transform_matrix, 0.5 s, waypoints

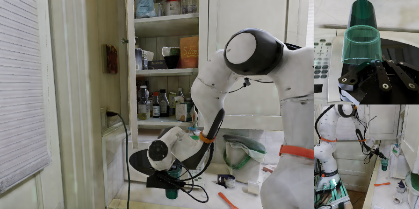R 609 -22 139, 63 -49 -60, 62 78 1, 8. Camera -83 429 562, 85 -51 -10, -51 -86 -1
matrix: -0.470 0.620 0.628 0.609 0.381 0.784 -0.489 -0.022 -0.796 0.009 -0.605 0.139; gripper: 0.008

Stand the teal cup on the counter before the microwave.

matrix: -0.472 0.613 0.633 0.603 0.376 0.790 -0.484 -0.022 -0.797 0.009 -0.604 0.136; gripper: 0.000
